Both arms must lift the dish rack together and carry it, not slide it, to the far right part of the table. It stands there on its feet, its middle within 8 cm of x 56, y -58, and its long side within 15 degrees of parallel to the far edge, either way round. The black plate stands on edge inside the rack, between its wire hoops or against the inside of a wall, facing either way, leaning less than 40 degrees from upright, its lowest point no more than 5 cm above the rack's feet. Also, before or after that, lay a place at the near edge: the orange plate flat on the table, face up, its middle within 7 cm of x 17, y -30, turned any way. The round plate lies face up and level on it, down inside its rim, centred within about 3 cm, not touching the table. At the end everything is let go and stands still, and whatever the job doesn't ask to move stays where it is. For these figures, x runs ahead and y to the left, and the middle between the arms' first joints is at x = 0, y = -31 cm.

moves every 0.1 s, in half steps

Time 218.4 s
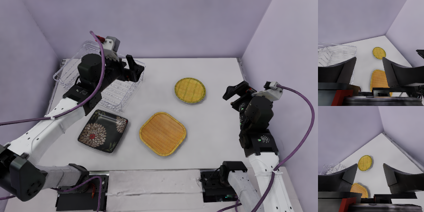C559 R582648354526518595586541469088 L476634377552514584584474452088

R496510507498498508460
R489518513496498513460
R483534522491496522462
R478544529488496530488
R470554535486494538492
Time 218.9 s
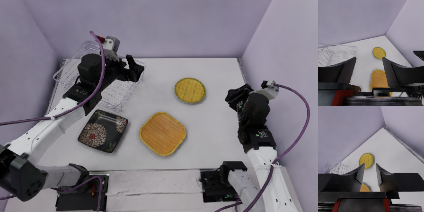C559 R579654357523526594582546467038 L476634377552514584584474452088

R466558540485494541500
R464560541486494546500
R463556543486494546500
R463552545489494547500
R462548547489494547500
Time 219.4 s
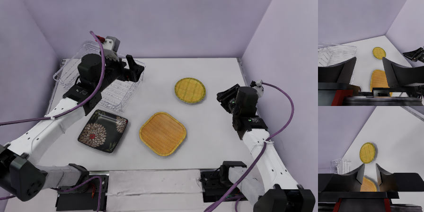C559 R573671364510547588570559460038 L476634377552514584584474452088

R460542546492494546500
R460542548492494546500
R458542546491494548500
R458540546493494548500
R470516537499498537500
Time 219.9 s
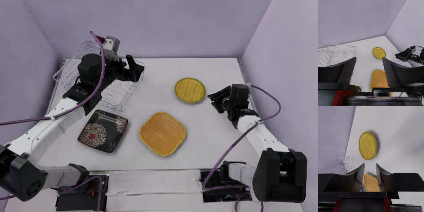C559 R566684370495560580556568453038 L476634377552514584584474452088

R473510533501498536500
R475506532501500536500
R478508531501500532500
R479512527497502530500
R481504526499502529500
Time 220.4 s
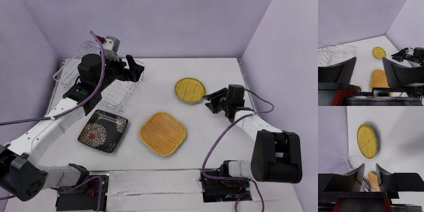C559 R561692373482564575542574447038 L476634377552514584584474452088

R484498524502502526500
R488492524504502522500
R493488523505502518500
R493490521503502518500
R493492521502502520500
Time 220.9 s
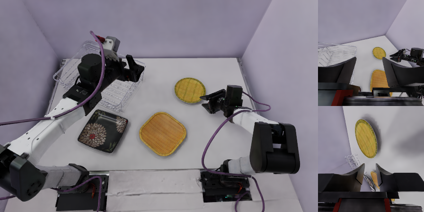C559 R558696374476565572532576443038 L476634377552514584584474452088

R496490520503502516500
R498486520504502514500
R498484520506502514500
R500484521505502510500
R500482519508502509500
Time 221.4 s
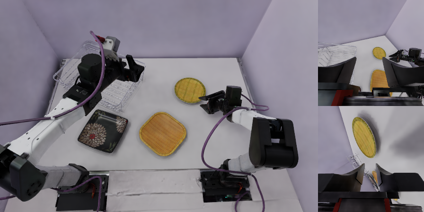C559 R557698375472565570527576440038 L476634377552514584584474452088

R503478518509502505500
R503476518510502503500
R503478516508502502500
R503480516508500502500
R503480516508500502500
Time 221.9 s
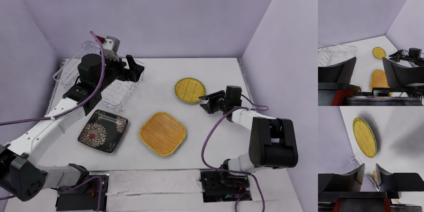C559 R557697375472564571525576441038 L476634377552514584584474452088

R504482514508500502500
R502484513506500500500
R501488511
R500492506
hold
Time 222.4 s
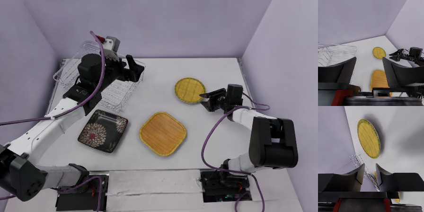C559 R557695377472562573525579443038 L476634377552514584584474452088

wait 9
R497516501
R496528505
R494548511
R491562514500500500500
R491566514
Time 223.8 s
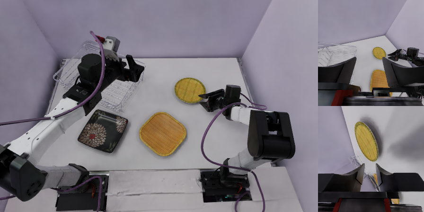C559 R558701379471562573525578443038 L476634377552514584584474452088

R490564512
R490550512
R491540514
R490528518
R488520519
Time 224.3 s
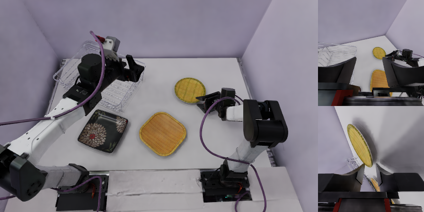C559 R556709382471563572525578442038 L476634377552514584584474452088

R486512523
R488502532
R489496536506502500500
R490498532
R491500520
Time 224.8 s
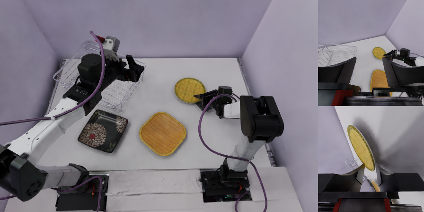C559 R554710386471562573524579443038 L476634377552514584584474452088

R494502513
R498500508
R498500508
R498502506
R498502506
R498502506501500498462
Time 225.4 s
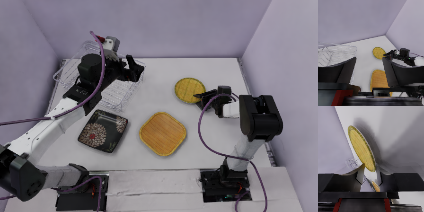C559 R554710387471562573524579443031 L476634377552514584584474452088

R499500504501500498462
R499498504501500498476
R501512492495500496493
R502514488494500498494
R502514488494500498494
R502504488498500499494
R502492488502500501494
R502476488508500502494
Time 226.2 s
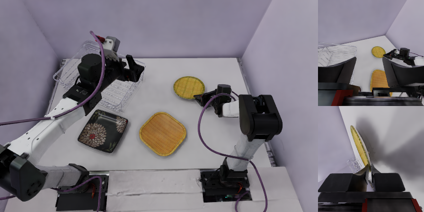C559 R553708389471559575523581446007 L476634377552514584584474452088

R502460488513500504494
R501440490518498508494
R501424496524498510494
R497414503528498511494
R497402510532498512494
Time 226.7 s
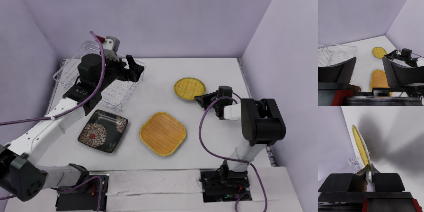C559 R553705386471557577523582447006 L476634377552514584584474452088

R496412513530498512494
R496424513527498513494
R496438513524496512494
R496442511522496511494
R498442514522496511494
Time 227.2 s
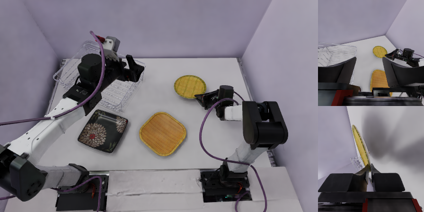C559 R553702386470555578522584450006 L476634377552514584584474452088

R498442514522496509494
R500446515522498509494
R498454512519498506494
R497468510513498504494
R500484506508500501494
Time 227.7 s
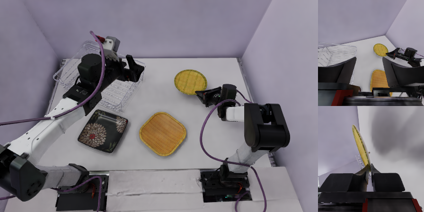C559 R553695387467546583519589458006 L476634377552514584584474452088

R501496503
hold
R502506501
R502506501
R502506501
R502504501
R502504501
R502504501
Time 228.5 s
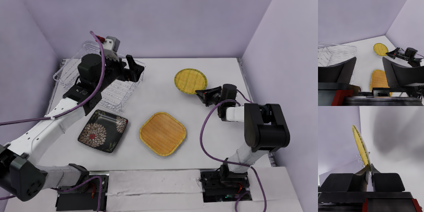C559 R553694388467545583519589459006 L476634377552514584584474452088

R502504501
R500504500
R498504499
R499504497
R498504499
R499504497
R489500488496492499494
R481498479497484497494
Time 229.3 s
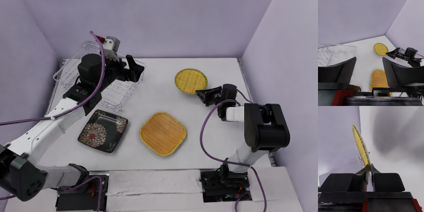C559 R553695388468545583519589459006 L476634377552514584584474452088

R468496463495474496494
R455488450495462494494
R445484436495454494494
R437484426495448494494
R432486416495444494494
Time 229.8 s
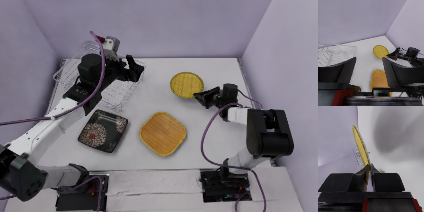C559 R548692380456548576529588462006 L476634377552514584584474452088

R430488409493442496494
R432490403492442498494
R435490400492442499494
R438490397491444501494
R441490393491444501494
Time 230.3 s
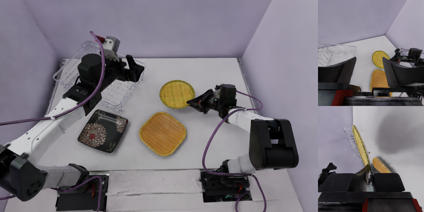C559 R537689367438550560541586470006 L476634377552514584584474452088

R442490391492444504494
R445492388492442506494
R448496387491442508494
R449500383491442508494
R452506380493440510494
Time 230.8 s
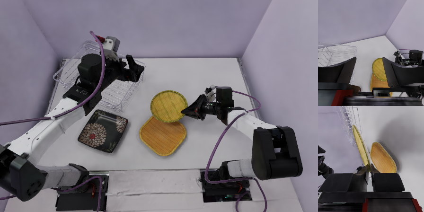C559 R529687352424550540548586483006 L476634377552514584584474452088

R454510379494440511494
R464526388492446512494
R469538400493452510494
R479552426491464510494
R487562448489474507494
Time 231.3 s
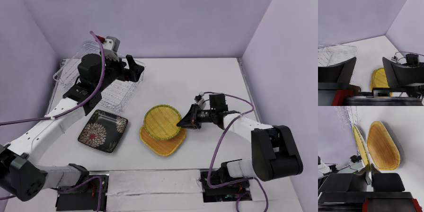C559 R523694338416550521550587495006 L476634377552514584584474452088

R492548466492482506494
R493538475496486505494
R491526481498488506494
R491530481497488503494
R493532477491490501494
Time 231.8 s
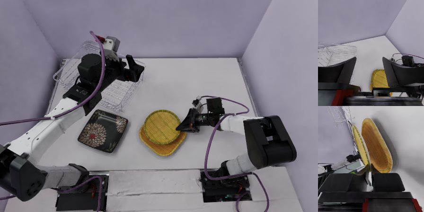C559 R523701337416551518551586496006 L476634377552514584584474452088

R493530477492490499494
R494528479492492499494
R496526480492492499494
R498528479492494499494
R498528479492494499494
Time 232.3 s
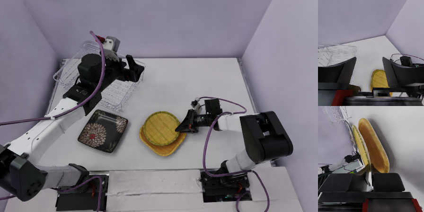C559 R522704337416552518552585496006 L476634377552514584584474452088

R499526477491494501494
R496520478491494501494
R496514478491492501494
R496510478491492501494
R496510478491492503494
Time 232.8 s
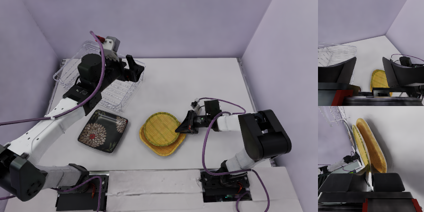C559 R523706337417552518553585497006 L476634377552514584584474452088

R496510478491494503494
R496508478491494503494
R498506480491494501494
R499504483493496502494
R500504485494498500494
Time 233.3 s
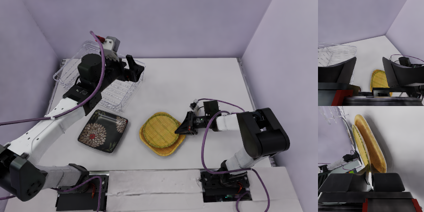C559 R522707336416552515552585497006 L476634377552514584584474452088

R501502490494498500494
R501502492
R502500494
R501500498
hold
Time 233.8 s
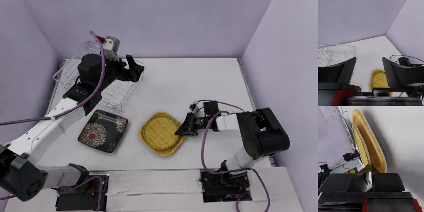C559 R522707334415552512552585495006 L476634377552514584584474452088

hold
R501500504
R500500506
R500500506
R500500506
R500500506
R501500504
R501500504502502501515
R501500504502502501515
R501498504502502501514
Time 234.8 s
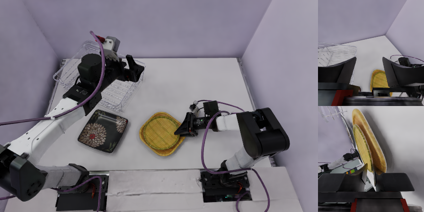C559 R522707334415552512552585495020 L476634377552514584584474452088

R499500504
hold
hold
hold
R503502499499502491500 L489504507499498504460
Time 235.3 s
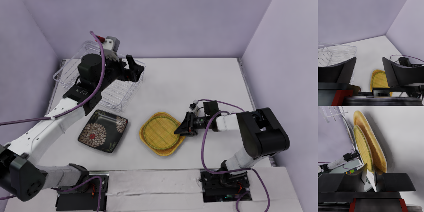C559 R522707335415551513551586496021 L476634377552514584584474452088

R505506497497502484500 L478510516498496508460
R505506497495502477500 L462516526494492513460
R506504500496500474500 L449520536492492518483
R506498506499500470500 L441518542491492522489
R510496507501500469500 L436508545493492523500
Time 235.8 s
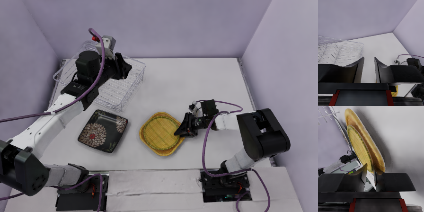C559 R522709333422561511561579491021 L466640383544524587589478461034

R511496504500500466500 L434506542493496523500
R513496504500500466500 L433510540490498524500
R518494504501500465500 L432514537488500524500
R520490502499500464500 L432516535488502524500
R529476501499498468500 L433516533489504522500
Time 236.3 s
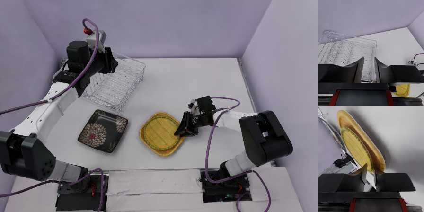C559 R523709334433574510573567490021 L450645391533536587594487469034

R536462499500498473500 L433516533487506521500
R544452495502498482500 L433514533488508519500
R547446490500498485500 L433514533488510517500
R541440503502502492512 L434514530489512515500
R533438515503504497512 L434516530489512515500
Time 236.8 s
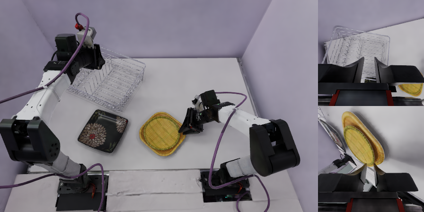C559 R528701334439578511577562490028 L434650399527548584596494472034

R512442535506508502509 L437514528489514513500
R494446551508512509500 L437514528489514513500
R477452566508516513500 L435516526490516512500
R465456577509520518500 L435516526491516510500
R455464589510522520500 L434518523491518508500
